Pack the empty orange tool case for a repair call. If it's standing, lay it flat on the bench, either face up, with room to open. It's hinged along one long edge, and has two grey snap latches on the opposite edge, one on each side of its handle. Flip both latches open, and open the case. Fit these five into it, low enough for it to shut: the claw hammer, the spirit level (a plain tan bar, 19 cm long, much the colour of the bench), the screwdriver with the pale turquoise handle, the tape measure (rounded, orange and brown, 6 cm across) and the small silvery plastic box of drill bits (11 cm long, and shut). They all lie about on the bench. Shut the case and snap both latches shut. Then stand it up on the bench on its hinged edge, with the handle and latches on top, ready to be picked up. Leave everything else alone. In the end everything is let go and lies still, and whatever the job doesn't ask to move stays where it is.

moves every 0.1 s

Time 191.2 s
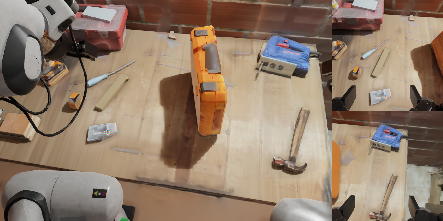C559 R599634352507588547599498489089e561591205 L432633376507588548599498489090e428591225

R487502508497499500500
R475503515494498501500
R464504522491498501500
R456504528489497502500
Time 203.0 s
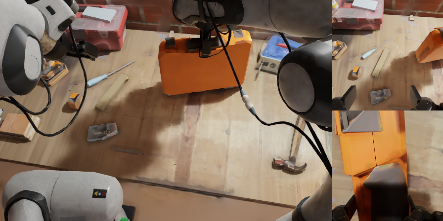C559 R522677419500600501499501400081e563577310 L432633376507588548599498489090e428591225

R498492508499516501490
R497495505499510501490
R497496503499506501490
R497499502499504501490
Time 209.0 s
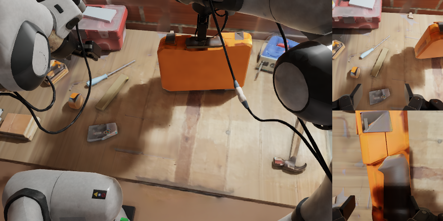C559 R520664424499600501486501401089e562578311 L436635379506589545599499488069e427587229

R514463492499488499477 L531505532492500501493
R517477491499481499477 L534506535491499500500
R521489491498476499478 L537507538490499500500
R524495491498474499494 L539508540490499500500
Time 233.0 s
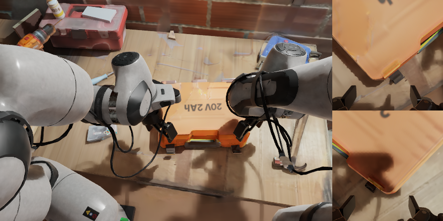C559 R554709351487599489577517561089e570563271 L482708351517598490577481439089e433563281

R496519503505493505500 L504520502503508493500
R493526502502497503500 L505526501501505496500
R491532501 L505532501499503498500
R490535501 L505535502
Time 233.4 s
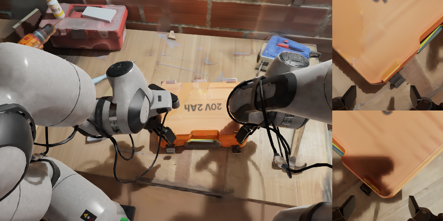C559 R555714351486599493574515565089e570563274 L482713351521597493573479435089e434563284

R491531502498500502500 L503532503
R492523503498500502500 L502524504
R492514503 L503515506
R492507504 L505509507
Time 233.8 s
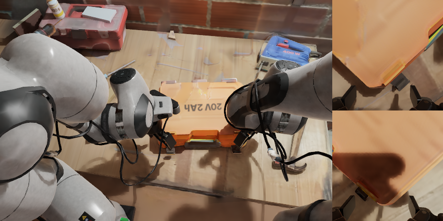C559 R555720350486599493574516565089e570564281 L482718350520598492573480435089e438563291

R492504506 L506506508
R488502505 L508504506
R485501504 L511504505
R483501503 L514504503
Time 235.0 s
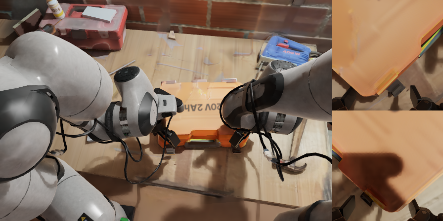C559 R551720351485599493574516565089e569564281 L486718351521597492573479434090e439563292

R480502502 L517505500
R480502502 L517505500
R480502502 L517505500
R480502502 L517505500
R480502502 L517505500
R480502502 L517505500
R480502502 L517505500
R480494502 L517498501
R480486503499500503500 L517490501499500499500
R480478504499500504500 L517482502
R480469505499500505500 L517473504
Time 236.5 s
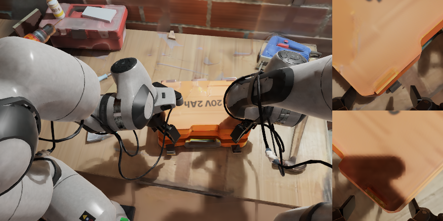C559 R551712352481598492575519563089e571563274 L486710352523597491574477436090e433563285

R480450515502498507500 L516452514503502496500
R480451516502498507500 L516454515503502496500
R479453517502497507500 L516455517502502496500
R479454518502497507500 L516456518502502496500
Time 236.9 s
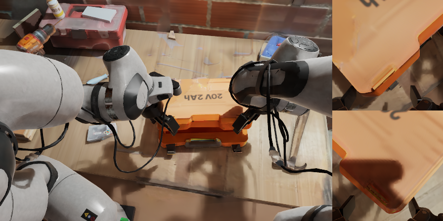C559 R551702356477597494575521562089e571563267 L486701355526596493573475436090e429563277

R478455519502497507500 L516457520502502497500
R478456520502497507500 L515458522502502497500
R478457521502496507500 L515460523502502497500
R477458522501496507500 L515461524502502496500
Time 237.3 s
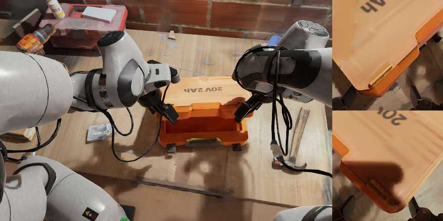C559 R551694361474596496575523562089e572563265 L487692361529596494573474436090e427564273

R477460523501496506500 L515462526502502497500
R477461524501496506500 L515464526502502498500
R477463525501496505500 L515466527502503499500
R477465526501496504500 L515468527502503499500
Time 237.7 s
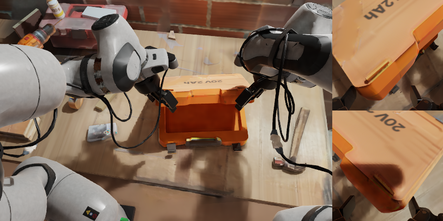C559 R551686368471596499574523563089e572563265 L487684368530595496572474436090e426564273

R477468526500496503500 L515471527501503499500
R477472526499496503500 L516474527
R477475527498496503500 L516477527499503500500
R477478529497496502500 L517480529499504501500
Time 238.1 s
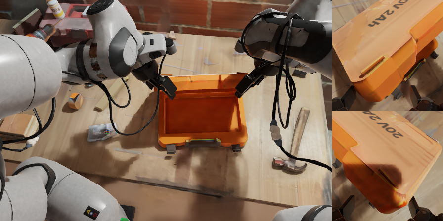C559 R551679375470596501574522564089e573563266 L487677375532595499573476436090e427564274

R477480531497497502500 L517482530498504501500
R477482533497497502500 L518484531498504501500
R477484534497497502500 L518486532498504501500
R477485535497497502500 L518488533499504500500
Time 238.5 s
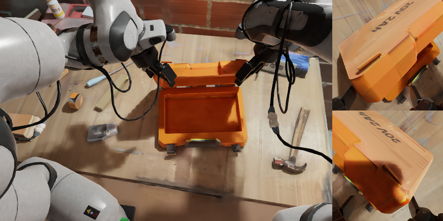C559 R551674384470595502573522565089e573563272 L487673384531595500573476436090e429563279

R476488535497498502500 L518490534499504500500
R476490536497498502500 L518492534499505500500
R476492536497498501500 L518494534498505500500
R476494536497498501500 L518496534498506500500
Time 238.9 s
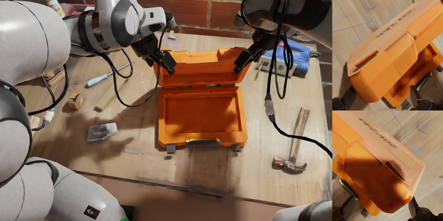C559 R551672392470595503573521565089e573564278 L487670392531595502574477436090e431563284

R476496537497498502500 L518498534498506500500
R476498537497498502500 L518500534498505500500
R476500537497497502500 L519502534498505500500
R476502536497497502500 L519504534498505500500
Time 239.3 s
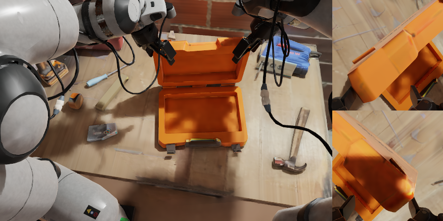C559 R551670403470595504573520565089e573565287 L487669403530595503574479436090e435563293

R476505536497498502500 L519506533498505500500
R476507536497498502500 L519507533498505499500
R476509535497498502500 L520509532498505499500
R476511535497498502500 L520511532497505499500
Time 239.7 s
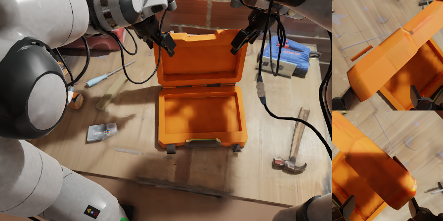C559 R551671412470595505573519566089e573568295 L486670413529596504574481435090e439564301

R476513534497498502500 L520513531497505498500
R476515534497498502500 L521514531497505498500
R475517533497498502500 L521516530497505497500
R475518533496498502500 L521517530497505497500
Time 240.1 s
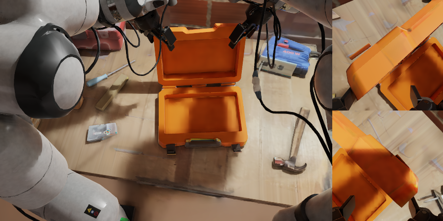C559 R551673422470595506573518566089e573572303 L486673422528596505574482435090e442566309

R475520532497498502500 L522519529497504497500
R475522531497498502500 L522520528497504497500
R476524530497498502500 L522522527498504497500
R476525529497498502500 L523523527498504496500
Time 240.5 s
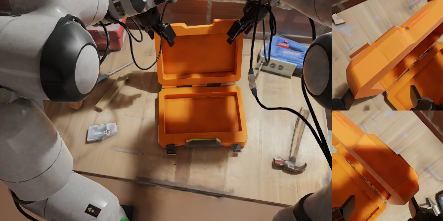C559 R550677430470595506573518566089e573577311 L486677430527596505574483435090e445570317

R476527528497498502500 L523525526498504496500
R476529528497498502500 L523527525498504496500
R476530527497498502500 L523528524498504496500
R476532526497498502500 L524529523498504496500
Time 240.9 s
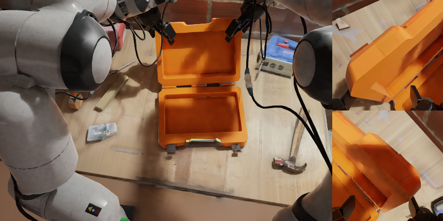C559 R550683438470595507573518566089e573582318 L486682438527596506574483435090e448573324

R476533524498498501500 L524530522498504497500
R476534522498498500500 L524531521498504497500
R476535520498498499500 L525532519498504497500
R476535519497499498500 L526532518498505497500
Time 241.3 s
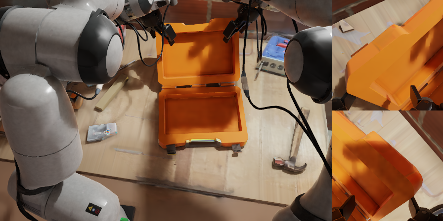C559 R550690445472596508573516567089e572588325 L486690445526596507574485435090e451578331

R476536518497499497500 L526533517498505498500
R476537517497499497500 L527533516499504498500
R476537515497500497500 L527534515499504498500
R476538514498500496500 L527535514499504498500
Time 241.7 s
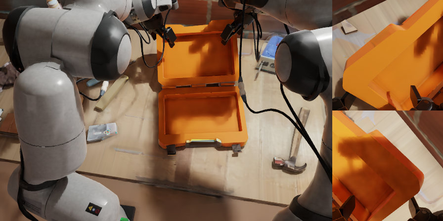C559 R550698450476597508573513567089e571595330 L485697450523597508575487435090e453583337

R476539513498500496500 L528536512498504498500
R477540512498500496500 L528537511498504498500
R476540511498500496500 L528537510499505498500
R476540510498500496500 L529537509499504498500
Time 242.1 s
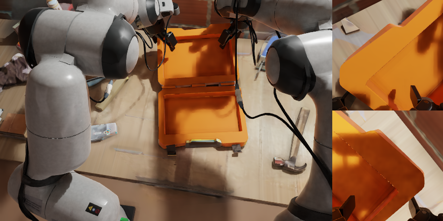C559 R550707454481598509574508567089e569601334 L485706454521597509575490435090e455589342

R476541508498500496500 L529537507499504498500
R476540507498500496500 L529537506499504499500
R476540506498500497500 L529537505499504499500
R477540505498500497500 L529536504499504499500
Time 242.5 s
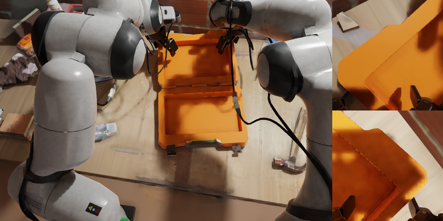C559 R550717456486599509575504567089e567607338 L485716456519598509575492435090e457594346

R484529503 L522527502499504498500
R490519502 L516517501499504498500
R495510501 L512508501499504497500
R495505501 L512503500499504497500
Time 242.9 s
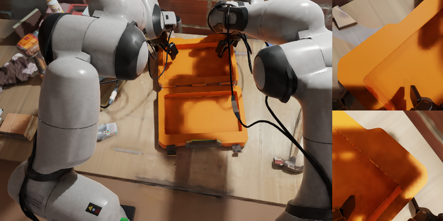C559 R550722456487599509575504567089e566610339 L485721456518598509575492435090e458597348

R499504501499500500500 L508502500499504497500
R502504501 L505502500499504497500
R505503500 L503502501499504497500
R508503500 L500502501499504497500
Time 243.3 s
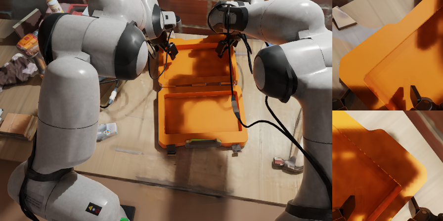C559 R550722456487599509575504567089e566610339 L485721456518598509575492434090e458597348

R510503500 L497502500499503497500
R513503500 L495502500499503497500
R511503500 L496503499499502497500
R509503500 L498503498499502497500
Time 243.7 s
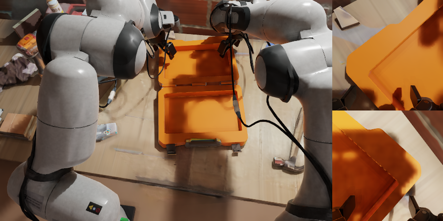C559 R552722457487599509575504566089e567610339 L483721457518598509574492433090e457597348

R506503499 L500503497499502497500
R504502499 L502503497499502497500
R503503499 L502503497499502497500
R503503499 L501503497499502497500
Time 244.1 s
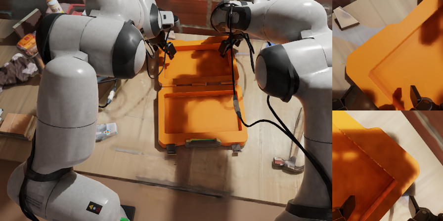C559 R553722457487599509575503566089e567610339 L483721457519598509574492433090e456597349

R503502499 L500502497499502498500
R502502499 L500502498
R501502499 L500502498
R500502500 L501501497
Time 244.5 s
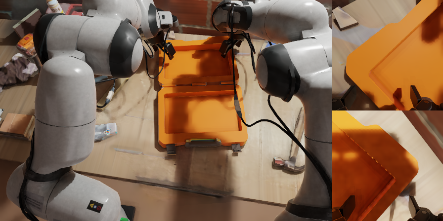C559 R554722456487599508575504566089e568610339 L483721457521597509573491432090e455597349

R499502501 L501501497
R499501502 L501501498
R500501502 L500501498
R500501502
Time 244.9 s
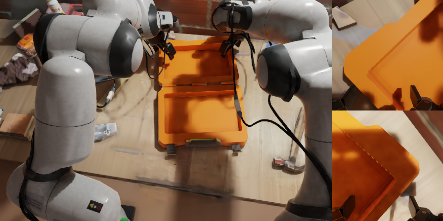C559 R554722456487599508574504567089e568611340 L484721456521597508572490432090e455597349

hold
hold
hold
hold
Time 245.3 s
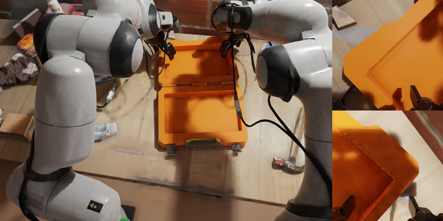C559 R554722457487599508574504567089e568611340 L484721456521597508572490432090e455596349

hold
R500477494 L498477495
R500454489 L497454490
R503444477500503499500 L490444480500502501500
R507440465499506499500 L481442469500503502500
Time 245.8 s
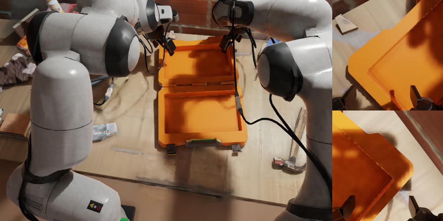C559 R554714457487599509575504566089e568607338 L484712455522597508572489431090e454592345

R514455450498511499500 L472459459500506504500
R519473439497514499500 L466476452500509506500
R522487435497516499500 L464489451500510506500
R523495435498517498500 L464496452500510506500
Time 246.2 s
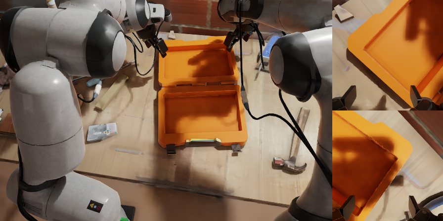C559 R558705446489599508582505557089e569594329 L476704443521598505567490426090e450582336

R523497436498517499500 L464497455501510506500
R522496438498517499500 L464497458502510506500
R521495438499516499500 L463495459502510506500
R521493439500517499500 L463494459502510505500
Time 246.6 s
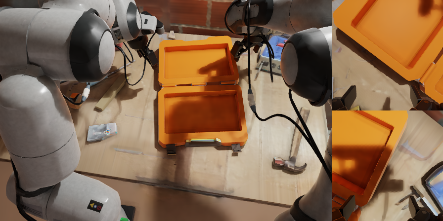C559 R564706434491599506589505546089e570586322 L469705432518598502560491421090e447577330

R520493439500517499500 L463493459502510505500
R519493438500517499500 L463493459503510505500
R519493438500517499500 L463492459503511505500
R519493439500516499500 L463492460503511505500
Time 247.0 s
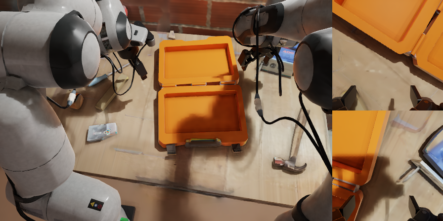C559 R571706419493600505595505530089e572578313 L459705419515599500551492414090e443571321

R519493439500516499500 L463492460503510505500
R519493439500517499500 L463492461503510505500
R519493440500517499500 L464492462503510505500
R519494440500517499500 L464492462503510505500
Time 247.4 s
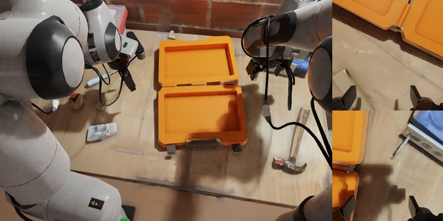C559 R577706405495600504599504515089e573573304 L450706406511599498543493410090e439567313

R518494440500516499500 L464491462504510505500
R517494441501516499500 L465491462504510504500
R517494441501516499500 L465491462504510504500
R516494440501517500500 L465490462504511504500
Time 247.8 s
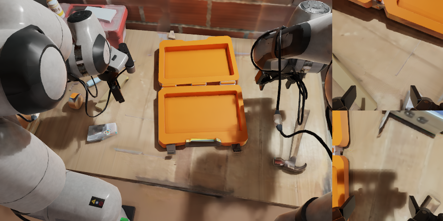C559 R584706392497600502600503501089e575568296 L441706394508600497534495406090e435565304

R516494440501517500500 L465490463504510504500
R516494441501517500500 L465490463504510504500
R517494441501516500500 L465490463504510504500
R517494442501516500500 L466490464504510504500
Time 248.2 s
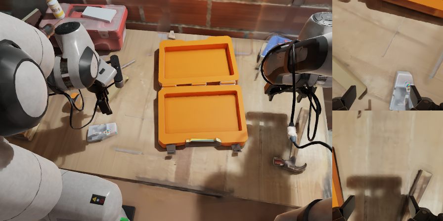C559 R590706378499600500599501486089e577565286 L432706382505600496525495403090e431563294

R517494441502516500500 L466491464504511504500
R517495442502517501500 L466492465505511504500
R514495445502516501500 L468493467505510504500
R509495456503512501500 L475492477505508503500
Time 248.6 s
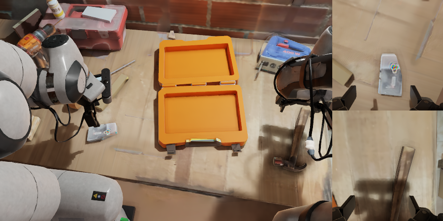C559 R596705367500600498596499473089e578564277 L424706372502600495516495401090e429563285

R506496461503511501500 L482495486505505503500
R503498466503510501500 L488497495505503502500
R503499468502510501500 L490499500504502502500
R503500471502509501500 L490500502504502502500
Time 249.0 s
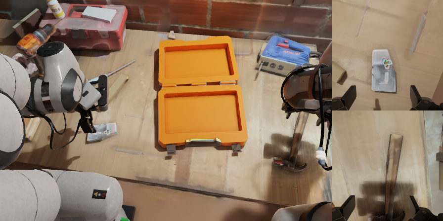C559 R599705358501600498593499464089e579563270 L422707367502600496512496401090e428563280

R502499474502508501500 L489500503504501502500
R499499479503506501500 L489499504504501502500
R498501482503504501500 L489497505503501502500
R497503483503503501500 L489496505503501503500
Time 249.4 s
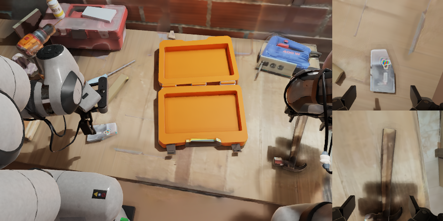C559 R600706355501600497592498460089e579563268 L422708366502600497512497401090e428563280

R497505484503503501500 L489496506503501503500
R498506484503503501500 L489496506503501503500
R498506485503503501500 L492496505503500502500
R498504487503503501500 L495497504
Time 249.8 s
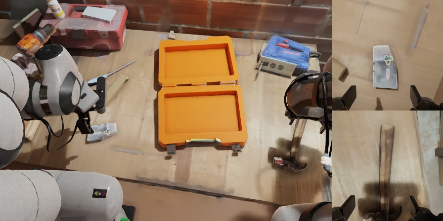C559 R601707353501600497592498460089e579563268 L419707367500600499510499401090e428563279

R497503489503503501500 L498497502
R497502490503503501500 L500498501
R497501490503502501500 L501498500
R497501490503502501500 L501498500
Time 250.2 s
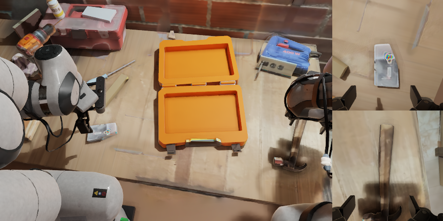C559 R601707353501600498591498459089e579563268 L419707368499600500510500400090e428563279

R497501490503502501500 L501498500
R497500491503502501500 L501499499
R496498493
R497497496 L501500498
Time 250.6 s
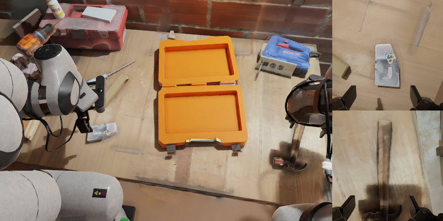C559 R601708351500600500591500458089e579563266 L419707368499600500511500401090e428563279

R497496499 L501500498
R499498501
hold
R500501501
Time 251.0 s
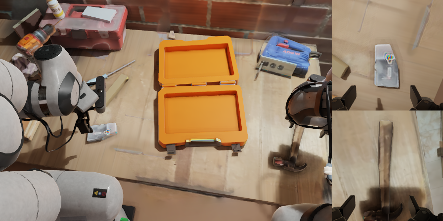C559 R600707350500600501591501458089e579563263 L419707368499600500511500401090e428563278

R500502501
R500502501
R500502501
R500502501
R500502501
R501502501
R500502501
R500502501
R501502501
R501502501
R501502501
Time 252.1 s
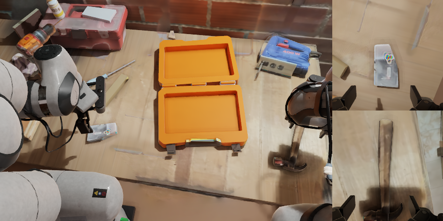C559 R600708350500600501591501458089e579563264 L419707367499600500511500401090e428563278

R501501502
R501500502
hold
hold
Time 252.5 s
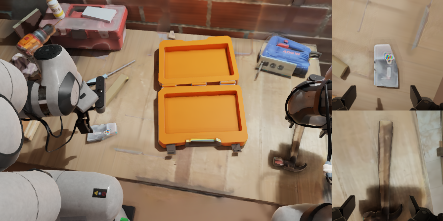C559 R600708351500600500591500458089e579563265 L419707367499600500511500401090e428563278

hold
hold
hold
R500515500500500500472 L502515500
R501529501499500500472 L504530499499499500500
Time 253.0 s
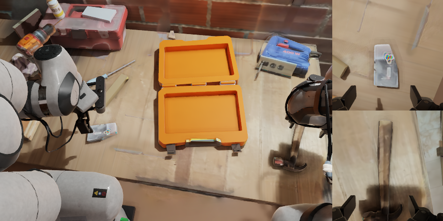C559 R600709351500600500591500458080e579563267 L419707367499600500511500401090e428563279

R502540502500500500473 L505541499
R501550502500500500489 L504553499
R500554502 L502559500
R500546501 L500554501
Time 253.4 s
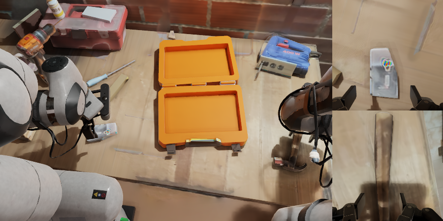C559 R600719351500600500590500457061e580564279 L421715367500600501511501401090e428563288

R501536501 L498546501
R502522502 L496534502
R501512504 L494524504
R500504504 L493516506
